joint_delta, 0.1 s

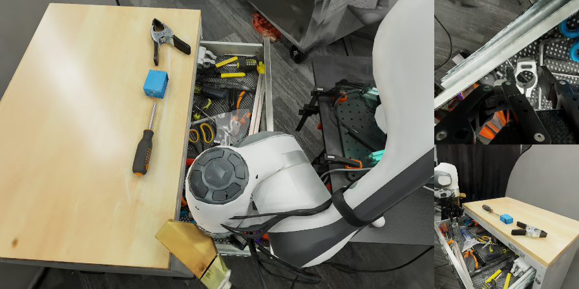R joints 48 29 -14 -118 12 145 152, 481 337 -80, -3 -1 -100, 81 -58 -2, 29. Camera 483 448 559, 3 -45 -89, -100 -8 1

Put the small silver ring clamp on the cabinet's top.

R525517477504524525476501
